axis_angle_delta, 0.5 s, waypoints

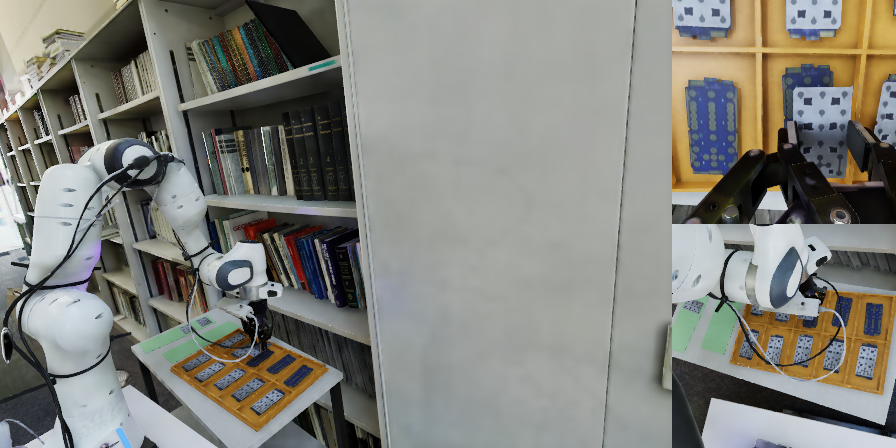R 443 -31 19, -10 3 -99, 11 99 2, 42. Camera -245 -837 643, 81 53 -25, 52 -84 -12

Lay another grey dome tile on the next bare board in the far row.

position: 0.9 -0.7 -0.5; rotation: -0.65 -0.32 0.69 1.4; gripper: 3.0
